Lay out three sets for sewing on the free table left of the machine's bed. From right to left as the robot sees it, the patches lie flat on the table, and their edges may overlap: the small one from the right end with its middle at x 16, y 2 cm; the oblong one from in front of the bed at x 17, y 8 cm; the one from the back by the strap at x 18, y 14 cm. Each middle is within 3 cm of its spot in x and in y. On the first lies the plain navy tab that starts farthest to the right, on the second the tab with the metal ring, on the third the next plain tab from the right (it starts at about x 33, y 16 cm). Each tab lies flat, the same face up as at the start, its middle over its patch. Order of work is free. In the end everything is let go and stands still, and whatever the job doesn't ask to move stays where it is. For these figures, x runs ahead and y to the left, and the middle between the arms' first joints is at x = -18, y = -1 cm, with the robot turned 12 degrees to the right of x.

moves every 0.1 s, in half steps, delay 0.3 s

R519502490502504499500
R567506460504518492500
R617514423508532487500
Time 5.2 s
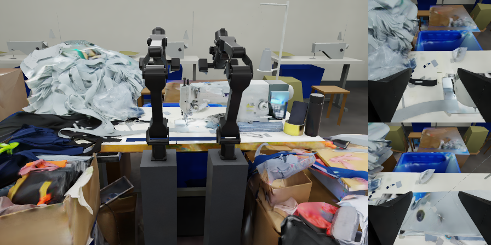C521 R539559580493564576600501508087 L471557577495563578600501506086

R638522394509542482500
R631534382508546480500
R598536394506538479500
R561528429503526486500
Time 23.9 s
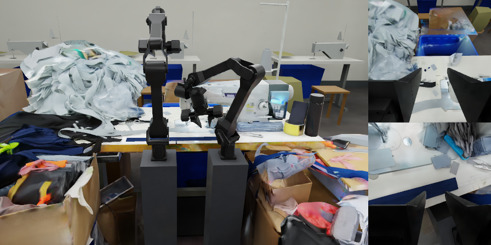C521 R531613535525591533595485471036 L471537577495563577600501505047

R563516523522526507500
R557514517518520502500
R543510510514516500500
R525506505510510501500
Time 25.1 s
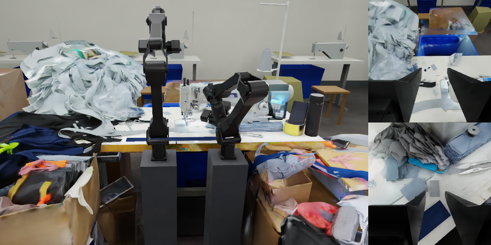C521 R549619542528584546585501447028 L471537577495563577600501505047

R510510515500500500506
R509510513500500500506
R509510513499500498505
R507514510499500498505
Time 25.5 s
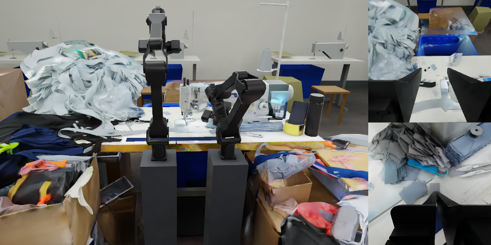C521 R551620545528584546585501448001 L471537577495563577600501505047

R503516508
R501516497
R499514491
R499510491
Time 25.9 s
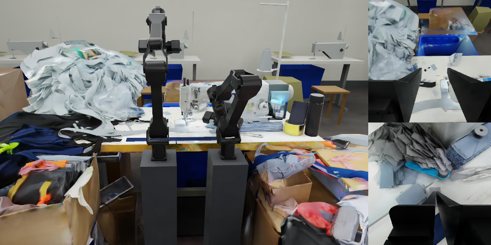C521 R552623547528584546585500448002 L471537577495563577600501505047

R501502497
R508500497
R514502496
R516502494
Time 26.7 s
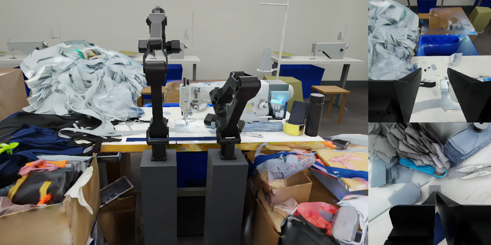C521 R555624545528584546585501448002 L471537577495563577600501505047

R504490502
R502480506
R501472504495498503533
R499470503490498507533
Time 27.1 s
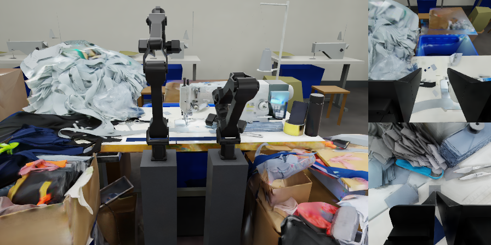C521 R556624545528584546585500448002 L471537577495563577600501505047

R500482500492500506519
R500494500
hold
hold
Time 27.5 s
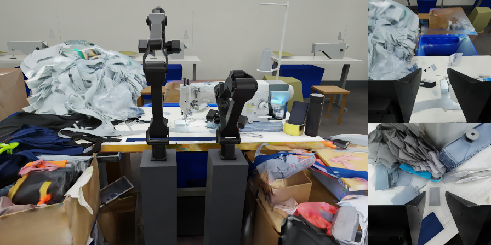C521 R556619546525587542586501448036 L471537577495563577600501505047

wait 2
R500510500
R500520500
R502524503
R502520506
R502518499
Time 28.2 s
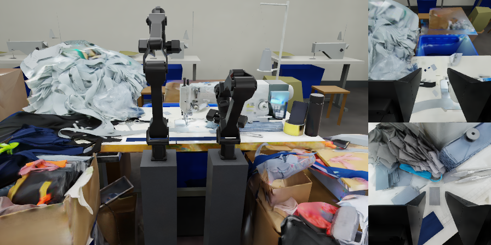C521 R556622545525587542585501448036 L471537577495563577600501505047

R499516488
R498510489
R499504496
R499502498500502500477
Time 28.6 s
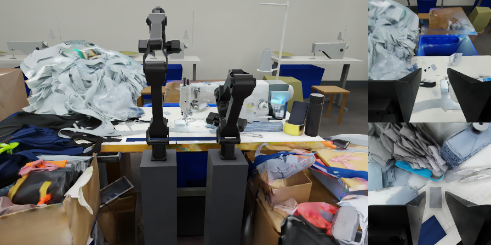C521 R556625545525587542585501448036 L471537577495563577600501505047

R499502498500502500477
R499502498500500500490
R501502497500500500493
R501492502500500500493
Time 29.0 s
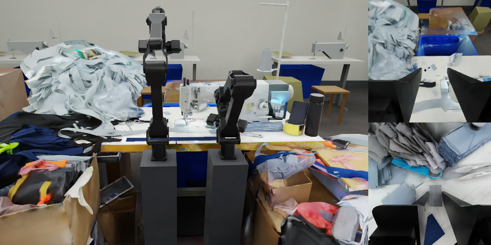C521 R556625545526587542585500447020 L471537577495563577600501505047

R502482506500500500493
R494476499506500498490
R487474492514498496490
R492484491511500495490
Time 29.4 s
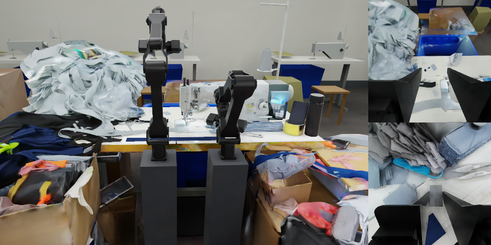C521 R556624545525587542585501447020 L471537577495563577600501505047

R492484491512500497490
R489480491516500494490
R490486492512500497504
R498494497
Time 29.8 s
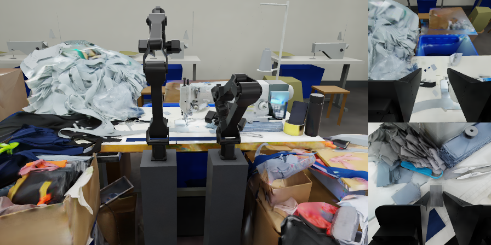C521 R554619543528582550586503448019 L471537577495563577600501505047

R502498499502500499490
hold
hold
R500498500500500500504
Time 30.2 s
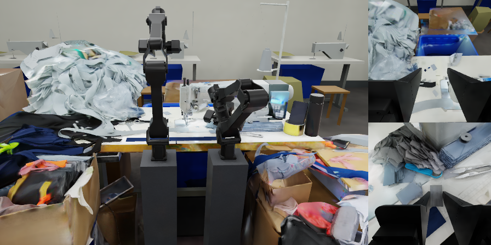C521 R553618542529580553585504448019 L471537577495563577600501505047

hold
R501498502500500500490
hold
hold
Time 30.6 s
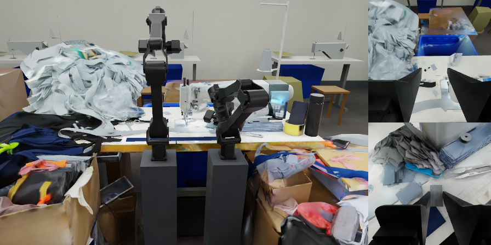C521 R553618542529580553585504448019 L471537577495563577600501505047

R494500502500498500504
R479498502497494502500
R461496502492488503490
R442494503489484505490
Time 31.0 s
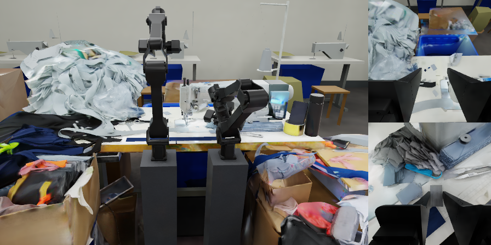C521 R553618542529580553586504449019 L471537577495563577600501505047

R425496499486478504490
R413496493485476503504
R405498484481474501500
R402496476482472498500
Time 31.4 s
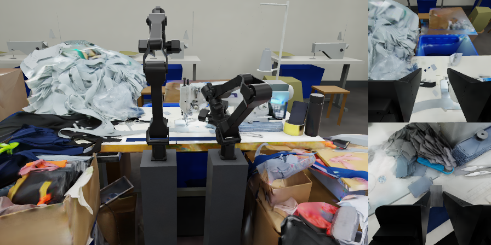C521 R540617542520585550592502460019 L471537577495563577600501505047

R404498468482472495490
R406500459486474493490
R414500454488476493490
R427500452490480492504
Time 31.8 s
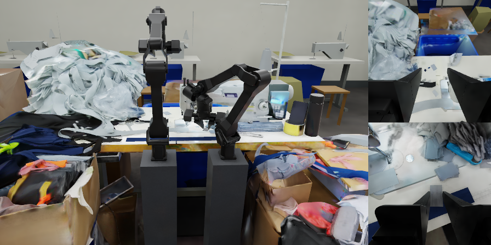C521 R523616538514589543597496477019 L471537577495563577600501505047

R444500458493484493500
R458502466496486493500
R474502479498492497490
R490502492
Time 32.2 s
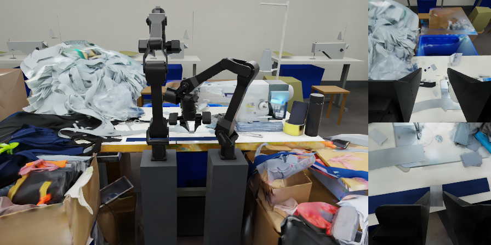C521 R507617528513591539599489493019 L471537577495563577600501505047

R500500500
R502500499499500498504
hold
hold
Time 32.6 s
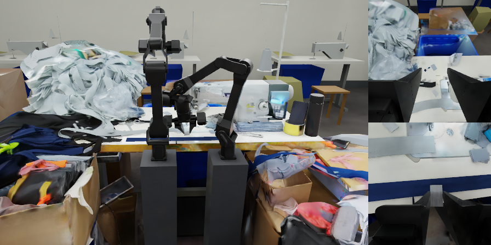C521 R505617526513591538599488495019 L471537577495563577600501505047

R501500502500502500490
hold
R488498508501498502490
R459496525501494504504
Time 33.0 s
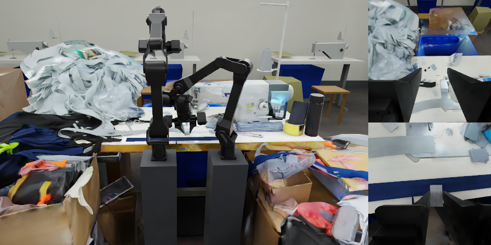C521 R505617526513591538599488495019 L471537577495563577600501505047

R421492550503490508500
R391490577505484511500
R376494599508482512490
R372500614511480512490
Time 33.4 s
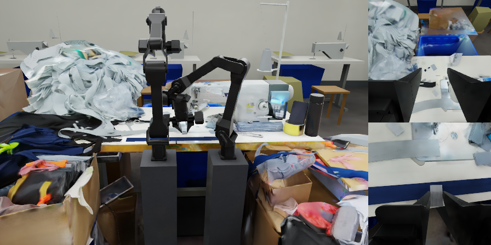C521 R494616533508591540600491500019 L471537577495563577600501505047

R380508620512480511490
R402512613511484509504
R428512594511486505500
R456510560507492503500
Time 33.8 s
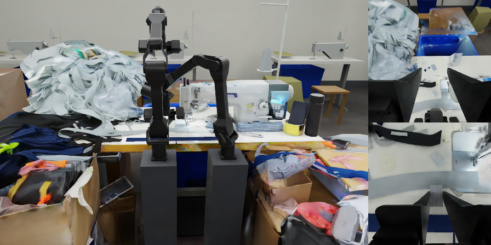C521 R470618555495589545599499514019 L471537577495563577600501505047

R482506524503496501490
R496502505
hold
R502500499500500500504
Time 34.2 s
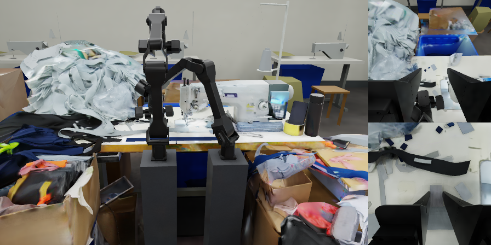C521 R462620565491587548598500519019 L471537577495563577600501505047

hold
R507508507
R512512514500500500490
R515512519
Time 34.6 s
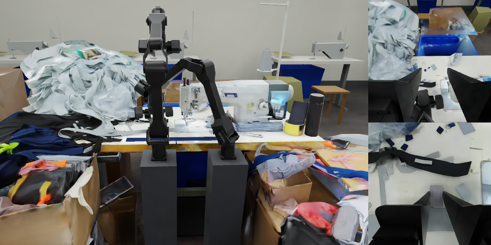C521 R462620565491587548598500519019 L471537577495563577600501505047

R513512516
R508512509500500500504
R504514502
R501512497
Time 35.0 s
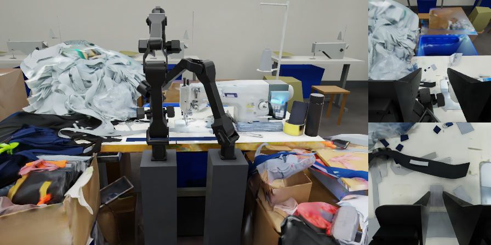C521 R464622568490587548598501519019 L471537577495563577600501505047

R500506500500500500490
R500502500500500500514
R500502500500500500514
R500502500500500500511
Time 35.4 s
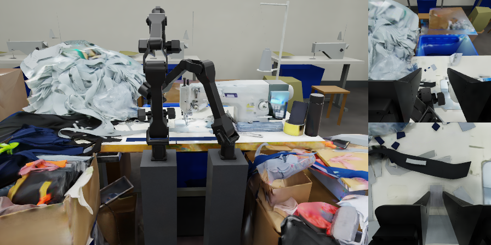C521 R465624568490587548598501519019 L471537577495563577600501505047

hold
R500488500
R500476500
R500468500
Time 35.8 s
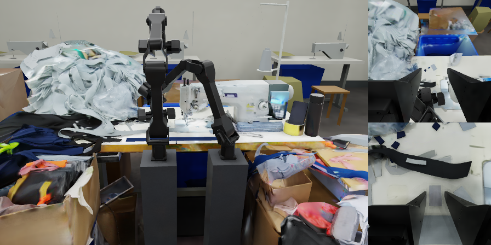C521 R465624568490587548598501519034 L471537577495563577600501505047

R500468500
R500468500
R498480501
R500492500
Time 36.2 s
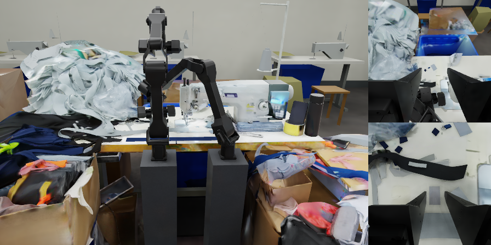C521 R465619568490587548598500519034 L471537577495563577600501505047

hold
hold
hold
hold
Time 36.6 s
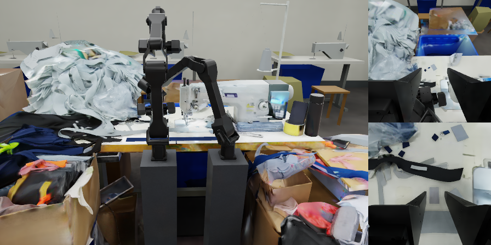C521 R465617568490587548598500519034 L471537577495563577600501505047

R499494498
R499480488503494501500
R500458478504486499500
R503438465506480498500
R508422454509474499500
R512412442510468501500
R521406433512464499500
R531404427513462498500
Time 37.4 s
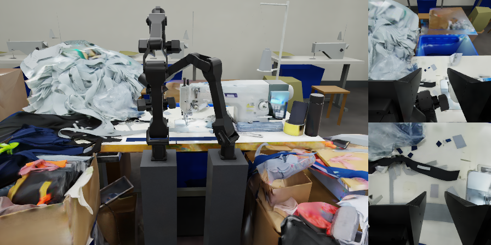C521 R465605562484585550595500531034 L471537577495563577600501505047

R541406420517460496500
R548410417518458498500
R557418416519458499500
R566428418519458499500
